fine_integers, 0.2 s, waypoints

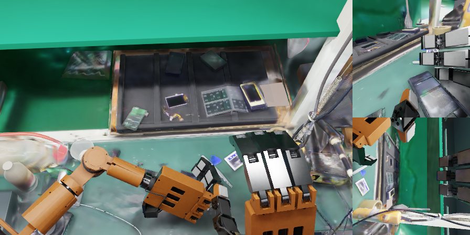R 303 -122 318, 73 23 -65, -58 71 -40, 85, tips -132 -41 141, -189 -138 129, -164 -167 129, -139 -192 114. L 414 -29 35, 86 0 -51, 15 -95 26, 35, tips -130 58 131, -157 125 114, -102 125 123, -78 149 112. Camera 66 14 938, 54 -3 -84, -6 -100 0
30301,-12241,31840,-9510,20675,-1332,8454,-13197,-4114,14059,-18902,-13754,12879,-16421,-16704,12893,-13897,-19244,11408,41388,-2888,3477,25730,4001,14685,3530,-13016,5773,13124,-15698,12512,11446,-10207,12491,12349,-7783,14868,11196

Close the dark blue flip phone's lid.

30300,-12239,31842,-9521,20674,-1340,8377,-13153,-4137,14058,-18860,-13728,12906,-16402,-16706,12966,-13859,-19213,11424,41459,-2854,3447,25729,4003,14685,7267,-13121,5583,13242,-16373,13282,12214,-12945,15282,12873,-10345,17677,11761
